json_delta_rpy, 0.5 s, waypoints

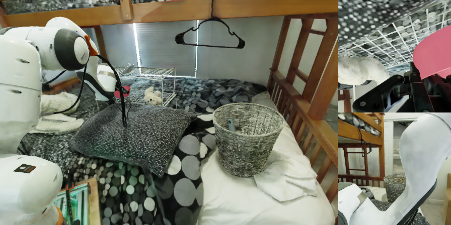R 379 718 214, 61 48 -63, -43 87 24, 8. Camera 247 -357 623, 32 81 -49, 92 -40 -5

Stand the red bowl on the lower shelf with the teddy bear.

{"arm": {"position": {"x": 14.8, "y": 42.0, "z": -33.4}, "rotation": {"roll": 0.5, "pitch": -0.2, "yaw": 0.3}, "grip": 0.00}}
